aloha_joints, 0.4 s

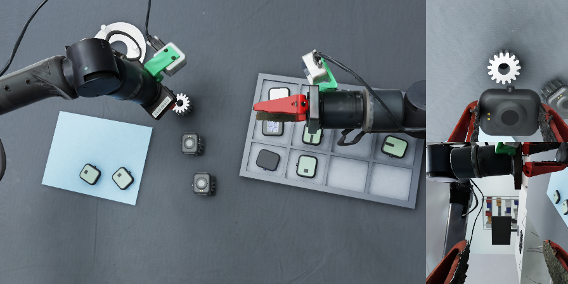R joints 15 129 -91 92 -51 -28, 439 -162 213, 3 100 1, 0 1 -100, 53. L joints -31 168 -98 14 78 -26, 504 41 110, 9 -10 -99, -72 -69 1, 43. Camera 298 -215 852, 15 21 -97, 0 -98 -21
[-0.538, 2.935, -1.702, 0.248, 1.364, -0.449, 0.46, 0.259, 2.251, -1.591, 1.604, -0.887, -0.496, 0.57]

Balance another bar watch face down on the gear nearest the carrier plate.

[-0.524, 2.947, -1.726, 0.265, 1.358, -0.440, 0.32, 0.259, 2.250, -1.592, 1.603, -0.887, -0.496, 0.58]
